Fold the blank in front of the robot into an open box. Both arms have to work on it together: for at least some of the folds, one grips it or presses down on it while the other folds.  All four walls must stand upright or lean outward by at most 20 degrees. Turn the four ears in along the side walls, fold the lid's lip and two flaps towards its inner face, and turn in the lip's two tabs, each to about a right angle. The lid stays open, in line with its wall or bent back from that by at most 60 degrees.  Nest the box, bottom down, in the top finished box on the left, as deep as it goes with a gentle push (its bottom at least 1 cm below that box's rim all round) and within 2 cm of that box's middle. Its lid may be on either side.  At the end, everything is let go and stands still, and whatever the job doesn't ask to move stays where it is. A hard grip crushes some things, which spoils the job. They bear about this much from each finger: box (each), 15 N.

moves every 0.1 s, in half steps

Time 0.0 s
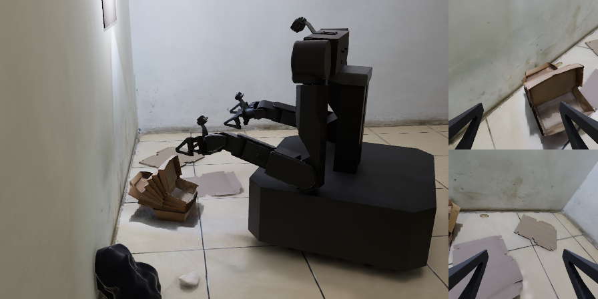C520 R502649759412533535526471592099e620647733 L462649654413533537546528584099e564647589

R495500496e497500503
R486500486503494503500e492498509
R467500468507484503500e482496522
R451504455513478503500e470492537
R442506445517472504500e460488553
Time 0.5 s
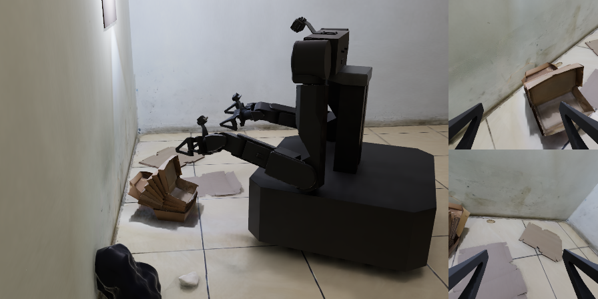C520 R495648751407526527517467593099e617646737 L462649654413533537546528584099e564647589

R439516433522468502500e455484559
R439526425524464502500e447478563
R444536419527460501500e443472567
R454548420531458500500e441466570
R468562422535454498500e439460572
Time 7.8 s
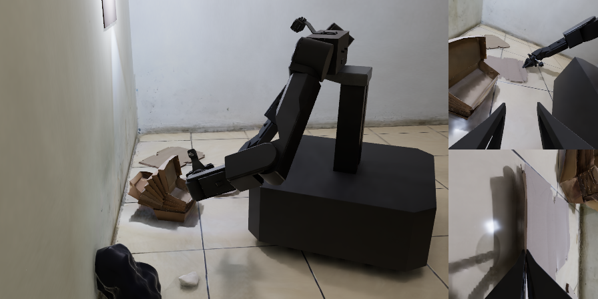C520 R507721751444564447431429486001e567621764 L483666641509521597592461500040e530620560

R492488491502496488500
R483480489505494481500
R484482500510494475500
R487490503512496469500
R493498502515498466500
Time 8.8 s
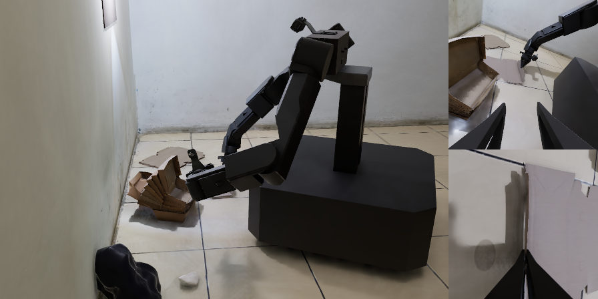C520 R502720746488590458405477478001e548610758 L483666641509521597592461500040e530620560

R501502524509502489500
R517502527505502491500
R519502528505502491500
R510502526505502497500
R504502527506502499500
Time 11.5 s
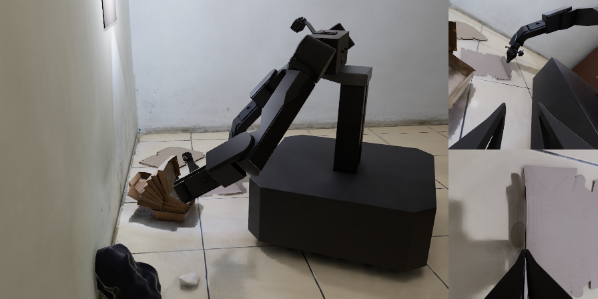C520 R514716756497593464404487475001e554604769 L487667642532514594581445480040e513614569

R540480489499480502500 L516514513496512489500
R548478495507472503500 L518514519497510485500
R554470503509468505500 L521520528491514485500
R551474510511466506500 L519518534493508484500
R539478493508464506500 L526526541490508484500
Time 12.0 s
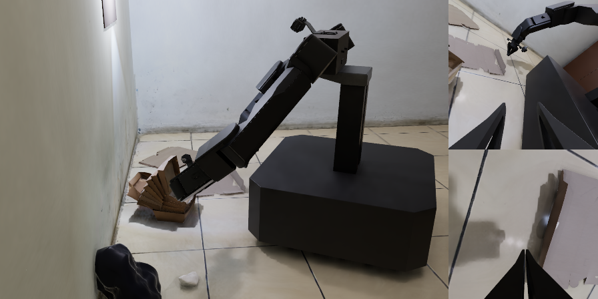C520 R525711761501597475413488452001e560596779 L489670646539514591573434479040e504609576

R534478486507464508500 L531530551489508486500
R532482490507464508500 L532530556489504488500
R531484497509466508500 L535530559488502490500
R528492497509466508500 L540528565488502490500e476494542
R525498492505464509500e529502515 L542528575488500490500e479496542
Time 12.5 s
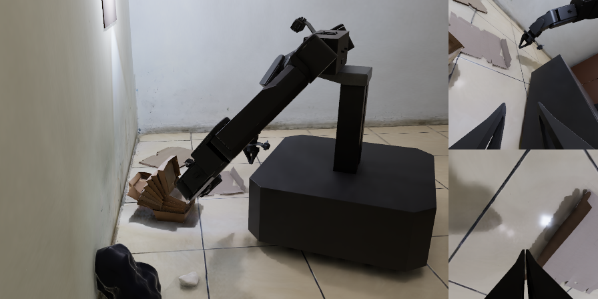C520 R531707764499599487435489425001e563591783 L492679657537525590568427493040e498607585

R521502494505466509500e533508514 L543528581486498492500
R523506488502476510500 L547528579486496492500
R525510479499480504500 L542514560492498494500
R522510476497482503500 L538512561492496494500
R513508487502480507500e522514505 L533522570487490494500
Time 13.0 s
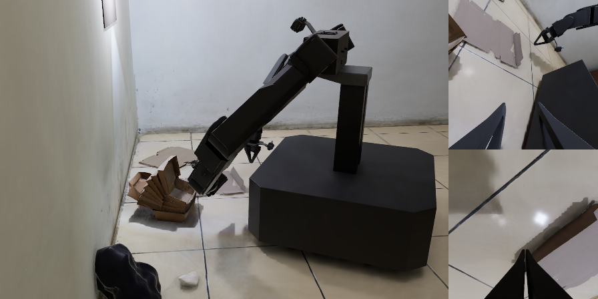C520 R531707766492599492454489412001e567591786 L495688669528539588566426511040e497608589

R514508489502484504500e525516504 L538516567491494495500
R514508480496494502500 L548512575494494495500
R505508478496492502500 L541526574488488496500e514530524
R501506480496492502500 L547524569489490494500e515534525
R504506483 L551522577491488492500
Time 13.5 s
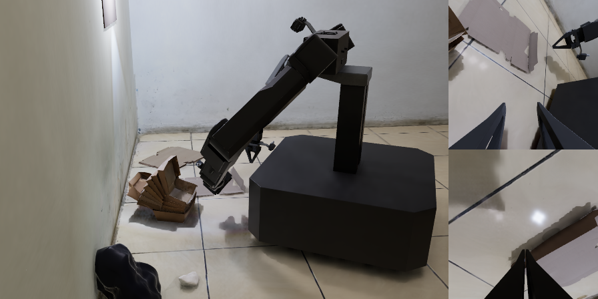C520 R531707766489599492460488409001e570592786 L498695682517552584565430530040e497612594

R504506485e513514500 L552528576488486493500
R504506485e516514500 L552524573491488492500
R508508483 L550512553499494492500
R514510489 L542512544498494493500
R510506490 L532518536494490495500
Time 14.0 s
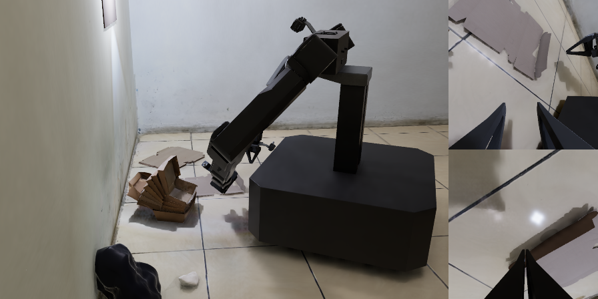C520 R531707765489599491461488409001e571593786 L501702692508561579562435544040e499616602

R506504492 L537514540495492493500
R502502494 L544508544499496492500
L539506537501498493500
L533508529499496494500e518524512
L530510524498496493500e520524511
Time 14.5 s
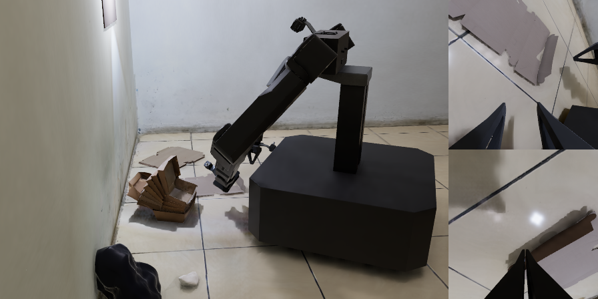C520 R532708764489599490461487409001e571594786 L503704698504564577558436550040e500619606

L534510525499496494500
L533510526498498496500
L533508526
L529504521
L526504513
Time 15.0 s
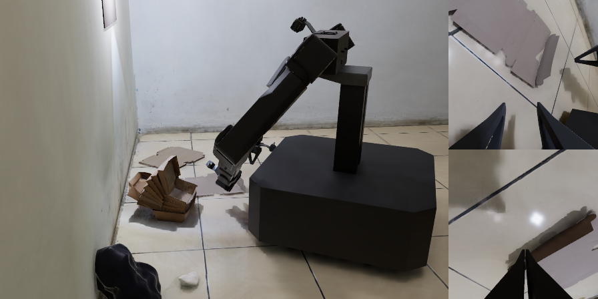C520 R532708764489599490461487409001e572594786 L504705701503565576558437552040e502621608

L522506505
L522506505
L518504507
L512500507
L503498505
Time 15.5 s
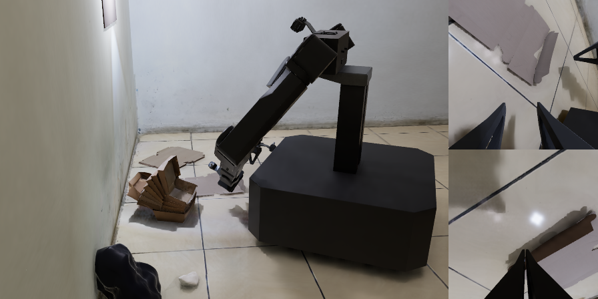C520 R532708764489599490461487409001e572594786 L507706702504565576557436551040e503622609

hold
hold
hold
R481502508502506504528
R463504514502510507528
R461508510494522501518
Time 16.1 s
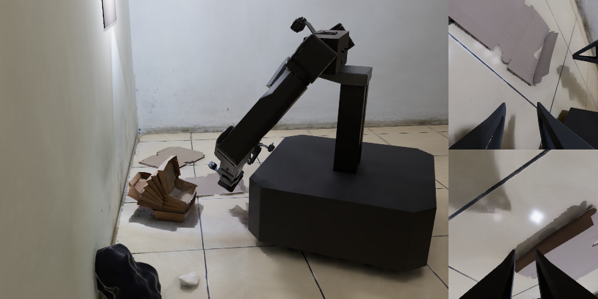C520 R529708764488599490457485411027e571594786 L507706702504565576557436551040e503622609

R467512506489530494500
R469514506491530492500
R472514506489530491500
R472512506489530491500
R471512507491532492500
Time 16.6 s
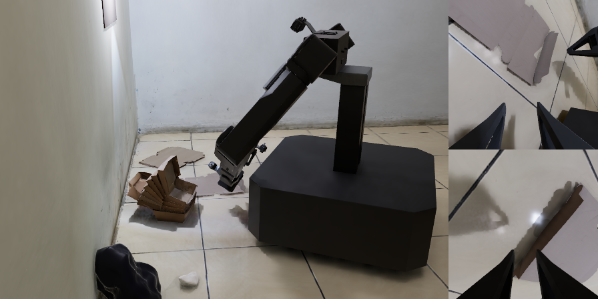C520 R524710762492598480435479427029e569598783 L507706702504565576557436551040e503622609

R472514506489532491500
R472514503489530491500
R472514506489532491500
R472512506489532491500
R474514507491532492500
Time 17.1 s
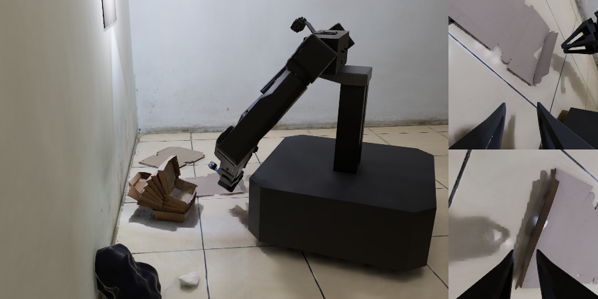C520 R519712761494595469416478450029e565603779 L507706702504565576557436551040e503622609

R473514504489532491500
R476514504489532491500
R474514507489534491500
R491518492489528488500
R504522485490520487500
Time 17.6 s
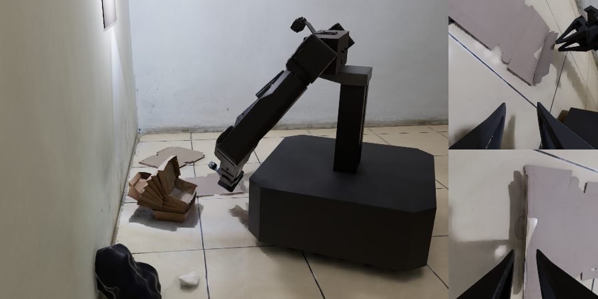C520 R515714758494591459405482474029e562607773 L507706702504565576557436551040e503622609

R508518483492510491500
R501522493500506497500
R494522498
R495520496
R495518496
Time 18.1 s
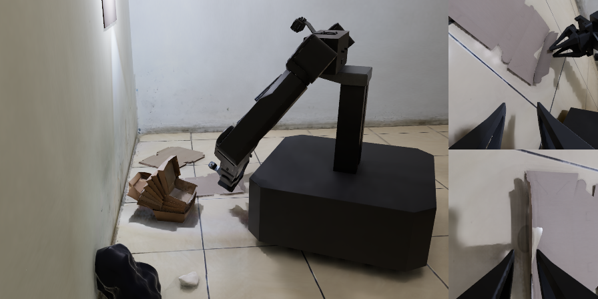C520 R517719755495590457404484477029e560611769 L507706702504565576557436551040e503622609

R494516501
R496518502
R497518500
R496512499502500501476
R491504498500498503476
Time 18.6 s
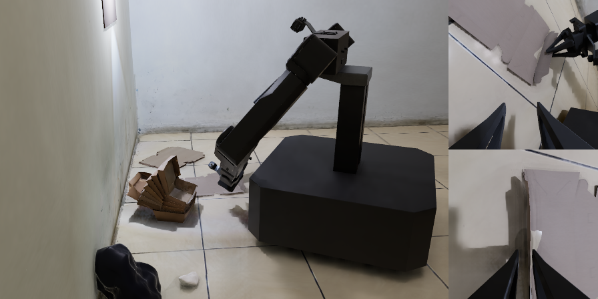C520 R516721754494590456404483477009e559613767 L507706702504565576557436551040e503622609

R493502502500498503488
R495502503502500501505
R496504505
R497504503
R497504503
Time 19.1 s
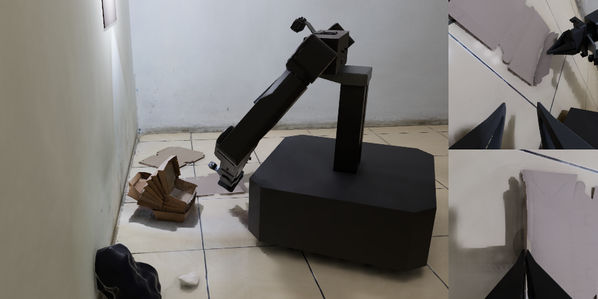C520 R515721754493590456404482477001e559613767 L507706702504565576557436551040e503622609

R497502503
hold
hold
hold
hold
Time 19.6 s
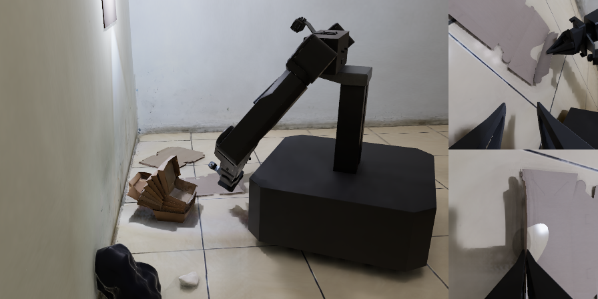C520 R515721754493590456404482477001e559613766 L507706702504565576557436551040e503622609

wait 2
R499500502500500500496
hold
R500500503501500498505
R500500500501500498505
R497500500
hold
R499498502500500500496
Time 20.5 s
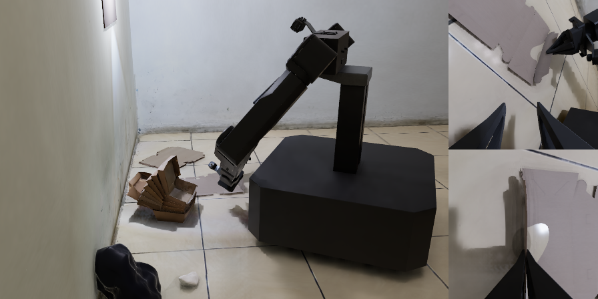C520 R515722754494590456404482477001e558613766 L507706702504565576557436551040e503622609

hold
hold
R500500500500500500509
R500498500
R502496501
R500496500
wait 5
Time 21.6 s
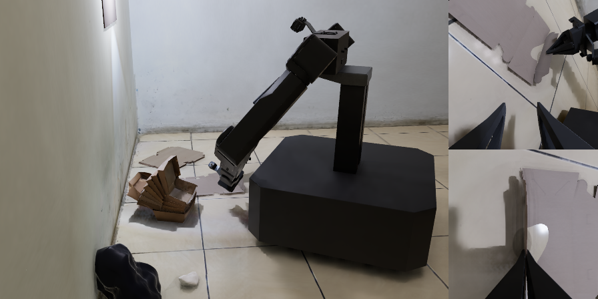C520 R515722754494590457404483477001e558613766 L507706702504565576557436551040e503622609

hold
hold
R497498497
R497498497
R497498497
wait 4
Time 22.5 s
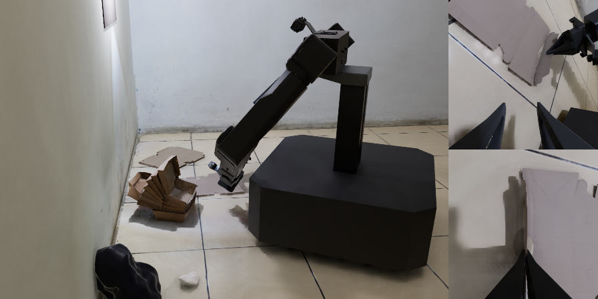C520 R515722754494590457404483477001e559612767 L507706702504565576557436551040e503622609

R497488487500496503500
R497476472499494504500
R516472487504490501500
R531478507511490499500
R543474517512480502500
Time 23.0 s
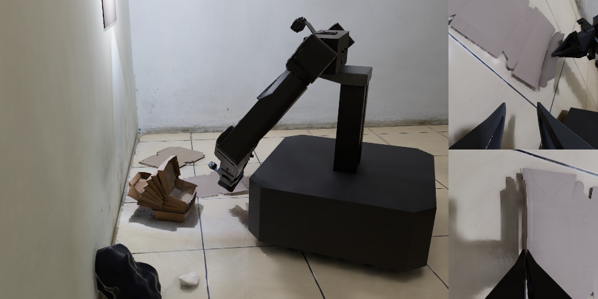C520 R520717754496593463406484471001e564609773 L507706702504565576557436551040e503622609

R550470515510470503500
R545470508512466504500
R536472503512466507500
R531474500512464507500
R532476502512464507500
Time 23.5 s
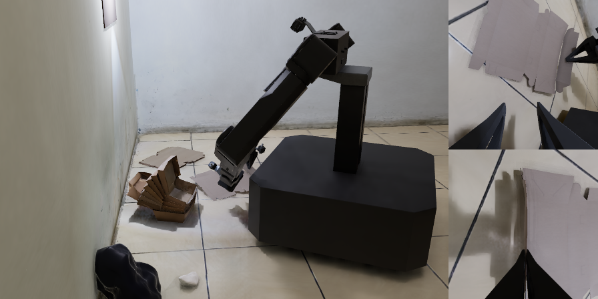C520 R530711759500597475419486444001e570601782 L507706702504565576557436551040e503622609

R526478503511466509500
R524480502510466510500
R517488498505478507500
R517496501506480505500
R512502507509476508500
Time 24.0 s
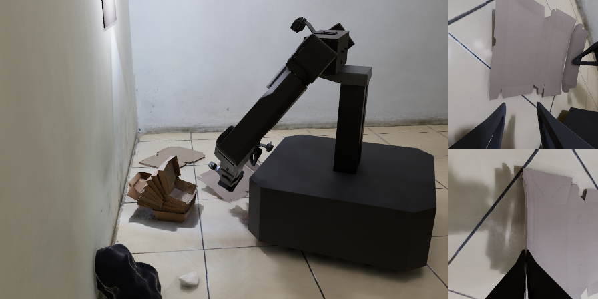C520 R534708760498598483435485425001e573597786 L507706702504565576557436551040e503622609

R513502506506482505500
R514502508508478506500
R511504509510470510500
R512502504505480507500
R506502505503482505500
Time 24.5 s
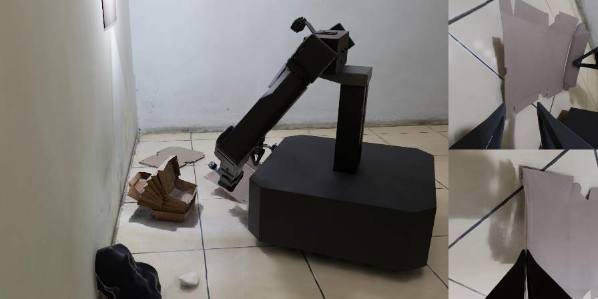C520 R536709762494599488452486413001e574595787 L507706702504565576557436551040e503622609

R498500506505478509500
R493500505505482509500
R493500502502488507500
R496500502502494504500
R497500503
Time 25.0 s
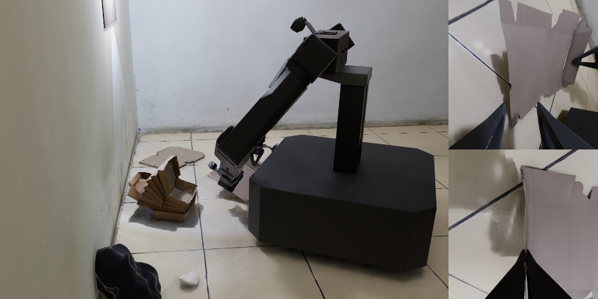C520 R535709762489599489462485409001e573595787 L507706702504565576557436551040e503622609

hold
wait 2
L489520501500498500500
L479540504
L471558507
L468560510
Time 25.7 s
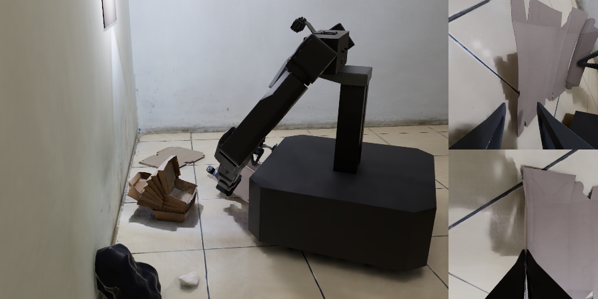C520 R535709762488599489463486408001e573595787 L505712704505563577556434550040e505624614

L483544525496496502500
L497528539496496502500
L517510549
L524502556
L515500533e515512517
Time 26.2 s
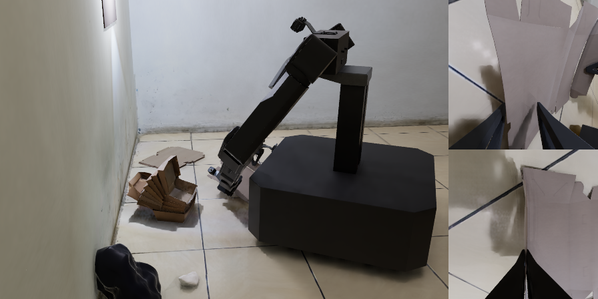C520 R535709762488599489463486408001e573595787 L507716715504564577556435551040e508627625

L504502508e510508500
R494506488496500492500 L499490476495496493500
R486514476493498487500 L501476457492498488500
R475520470493500487500 L501460454496500486500
R472520477496502486500 L496460463496500486500
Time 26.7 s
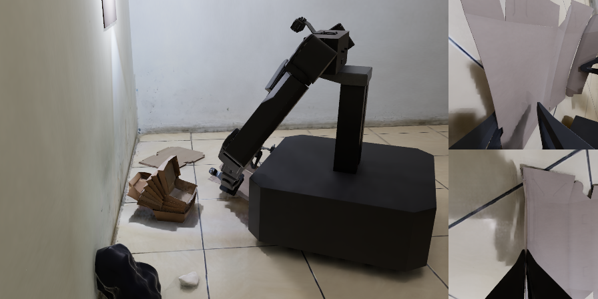C520 R533711756498599484463484408001e568597783 L510714707509569572550434556040e507627618

R477520487496502486500 L499456479497500485500
R477520487496504486500 L491452485497500487500
R477520484497504485500 L482452488499500489500
R477522481496502486500 L479454485496500489500
R478522480496502486500 L476458488496498489500
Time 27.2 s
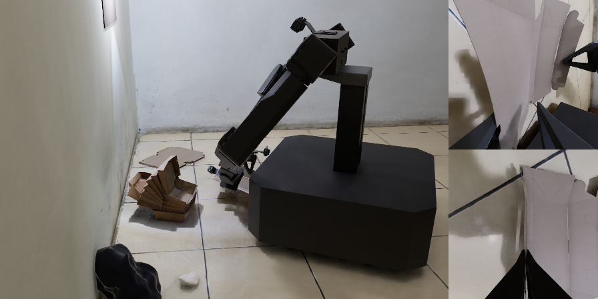C520 R529714749511597478461484409001e560601776 L511707702520570568540431560040e504623610

R485526483497504485500 L478456495497500487500e485482477
R487528482497504485500 L477462497496500489500
R488528480497504485500 L474462500496498489500
R494532475495504483500 L473468501494498488500
R497534475494504482500 L467466506495498491500
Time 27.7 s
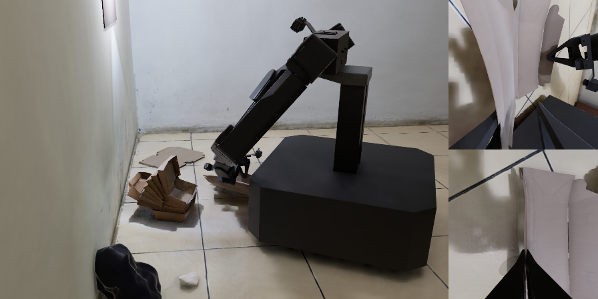C520 R523717742523593472460484410001e552605766 L510700702530571564530430564040e501621609

R498528477499504489500 L472480509493498499500
R498520483503504497500 L481492511492500507500
R502512478 L491502511487502510487
R503512474 L496504517483502512487
R499512466 L501492524477504515494
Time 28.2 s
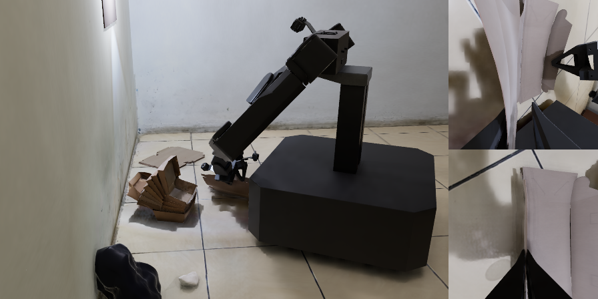C520 R521719737525593473459485410001e548608760 L507703701525581553530442576026e499619613

R498510465 L501480524475506515500
R498510468 L500470523476508517490e486482543
R500512469 L496472517475506518490e489484542
R498512470 L501476514479502514493
R499512473 L495474519484504513500
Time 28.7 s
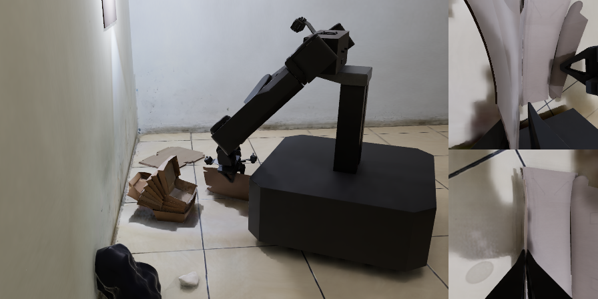C520 R518719731526593473460485410001e546609757 L508701701516594530536466587016e498616622

R502512478 L493478518488506511500
R506512487 L491488508497502507489
R509510492 L486494499501498506489
R511510496498506496500 L483496492502494504500
R511510493 L487496494
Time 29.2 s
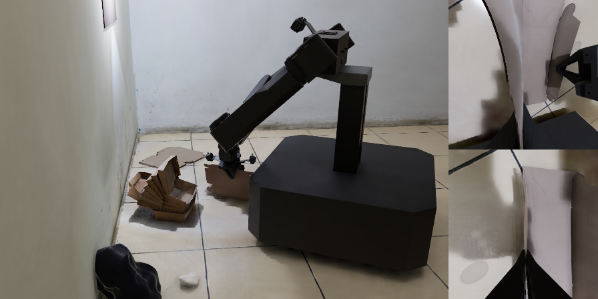C520 R517719730526593473459485410001e545609755 L508699703512596527538470588001e497615626

R509510495 L487496494
R511512493 L491498498
R509510495 L493496505
R508506496 L495496503
R504502498 L490496502
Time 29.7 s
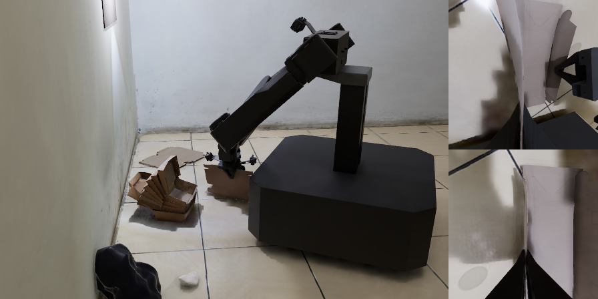C520 R518720729526592472458485411001e545610755 L507699702512596527537471588001e497615626

L492496504
L492496504
L495496503
L493496505
L493496502
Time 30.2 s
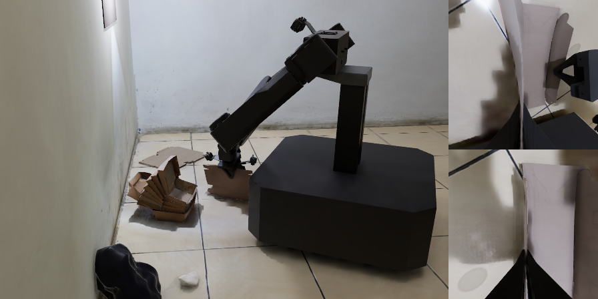C520 R518720729526592472457485411001e545610755 L507699703511596527537471588001e497615626

L496496502
L496498502
hold
hold
hold
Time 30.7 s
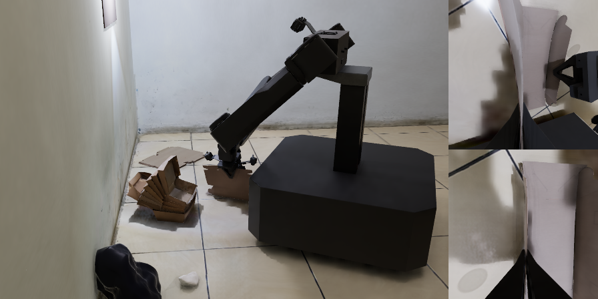C520 R518720729526592472457485411001e545610755 L507699703511596527537471588001e497615626

R499500502502500501525
R499500502502500501525
R498500499499498502516
hold
hold
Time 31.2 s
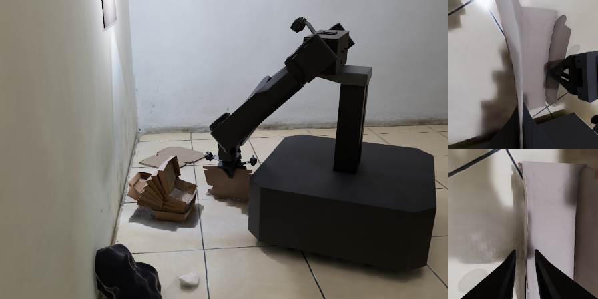C520 R518720729526592472457485411025e546610755 L507699703511596527536471588001e497615626

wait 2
R497492503
R496484505
R487458516
R478434524
R465422528
R468440520496508505500
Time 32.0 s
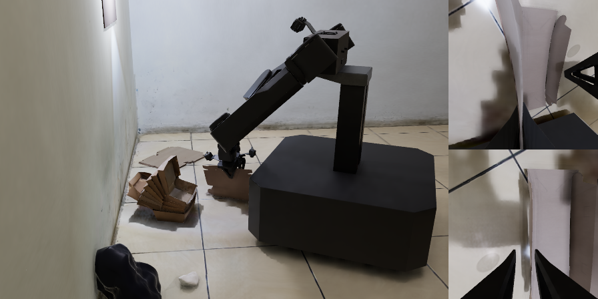C520 R517711733526592472456486411025e547604762 L507699703511596527536471588001e497615626

R485462509492516501500
R492466517489524501507 L500492500
R494460523486532501507 L500484500498496499500
R494454526486536501509 L499472502500494500500
R492452522486536501506 L498458509503492497500
